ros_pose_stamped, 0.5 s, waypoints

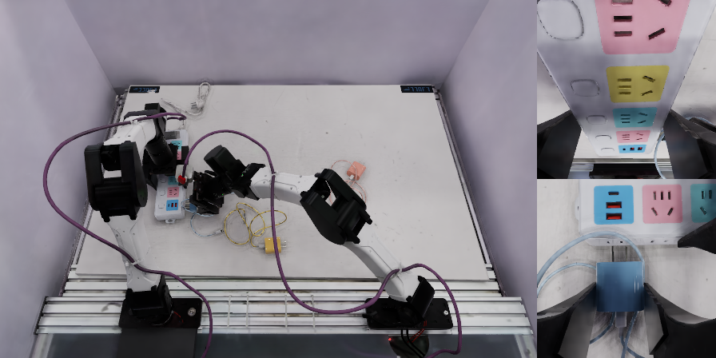R 302 240 29, -4 81 -58, 100 5 2, 43. L 365 331 33, 0 -3 -100, 7 -100 3, 80. Camera -179 11 962, 52 3 -86, 1 -100 -3
right_pose: {position: {x: 0.3016, y: 0.2401, z: 0.0291}, orientation: {x: -0.608, y: -0.648, z: -0.321, w: 0.328}}
right_gripper: {position: 0.0428}
left_pose: {position: {x: 0.3648, y: 0.3311, z: 0.0329}, orientation: {x: 0.999, y: 0.037, z: 0.000, w: 0.014}}
left_gripper: {position: 0.0800}

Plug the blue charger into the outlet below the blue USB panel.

right_pose: {position: {x: 0.3008, y: 0.2414, z: 0.0267}, orientation: {x: -0.608, y: -0.647, z: -0.320, w: 0.328}}
right_gripper: {position: 0.0000}
left_pose: {position: {x: 0.3648, y: 0.3310, z: 0.0329}, orientation: {x: 0.999, y: 0.038, z: -0.001, w: 0.014}}
left_gripper: {position: 0.0626}
